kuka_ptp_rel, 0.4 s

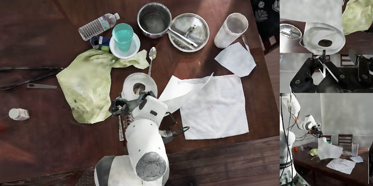R joints 13 -15 7 -156 13 181 -9, 518 161 331, 60 19 -77, -30 95 0, 61. Camera 371 123 1195, 17 1 -99, 6 -100 0

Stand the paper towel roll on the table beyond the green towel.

PTP_REL {A1 25.30, A2 0.15, A3 -26.09, A4 0.34, A5 5.43, A6 1.05, A7 -14.50}
GRIP(61.8)
